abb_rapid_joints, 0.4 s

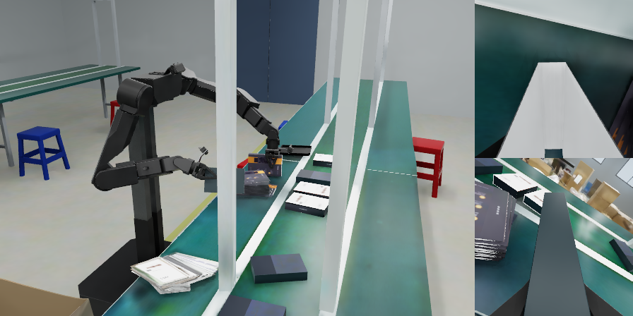R joints 15 22 34 -119 20 -18 34, 326 -127 134, 94 13 -31, 26 -85 45, 30. L joints 57 -45 -83 79 99 37 -56, 467 291 54, 4 -15 -99, 16 -97 16, 38. Camera 993 -1665 832, -32 88 -34, 94 34 0
T_ROB_R: MoveAbsJ [15.0,22.2,33.9,-118.8,20.4,-18.0,34.3], vmax, fine, tool0;
T_ROB_R: g_MoveTo 30.0;
T_ROB_L: MoveAbsJ [57.3,-44.9,-82.8,78.6,98.8,37.2,-56.0], vmax, fine, tool0;
T_ROB_L: g_MoveTo 38.1;

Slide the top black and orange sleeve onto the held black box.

T_ROB_R: g_MoveTo 0.0;
T_ROB_L: MoveAbsJ [57.7,-45.4,-82.3,80.1,99.4,38.5,-56.4], vmax, fine, tool0;
T_ROB_L: g_MoveTo 31.7;
